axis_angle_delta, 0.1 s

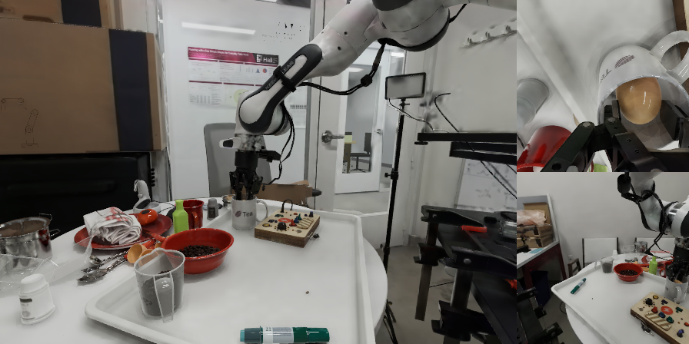R 689 -206 86, 4 10 -99, -93 36 0, 42. Camera 335 482 322, 40 -90 -18, -92 -40 1

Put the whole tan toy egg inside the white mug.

position: 0.1 -0.1 -0.7; rotation: -0.54 0.13 0.83 1.2; gripper: 0.2
